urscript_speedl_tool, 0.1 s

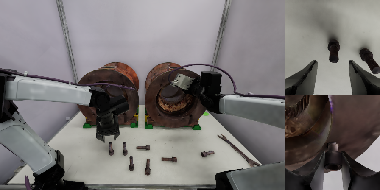R 291 190 600, 4 2 100, 38 -93 1, 21. L -161 399 441, -14 87 47, 96 1 27, 44. Camera 500, 0 37 93, 100 0 0

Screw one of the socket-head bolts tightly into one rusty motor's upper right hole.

speedl(in_tool([0.015, 0.024, -0.003, 0.04, 0.03, 1.95]), a=5) # right
rq_move(255) # right
speedl(in_tool([0.000, 0.000, 0.000, 0.00, 0.00, 0.00]), a=5) # left
rq_move(128) # left
